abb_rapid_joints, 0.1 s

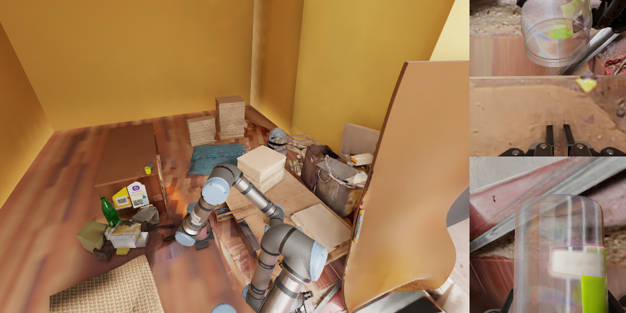R joints -63 -133 -152 53 89 125, 445 -233 -50, 55 26 -80, -84 22 -50, 77. L joints -121 -117 -106 -47 90 53, 426 -108 14, 0 0 -100, -99 -11 0, 13. Camera -69 -676 1210, 26 80 -54, 95 -30 0
T_ROB_R: MoveAbsJ [-63.3,-133.5,-152.0,52.7,89.3,124.7], vmax, fine, tool0;
T_ROB_R: g_MoveTo 76.6;
T_ROB_L: MoveAbsJ [-121.2,-117.1,-106.4,-46.7,89.9,52.7], vmax, fine, tool0;
T_ROB_L: g_MoveTo 13.0;

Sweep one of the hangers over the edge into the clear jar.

T_ROB_R: MoveAbsJ [-61.1,-135.2,-152.3,54.7,87.9,126.6], vmax, fine, tool0;
T_ROB_R: g_MoveTo 36.4;
T_ROB_L: MoveAbsJ [-121.2,-117.3,-106.4,-46.5,89.9,52.7], vmax, fine, tool0;
T_ROB_L: g_MoveTo 12.8;
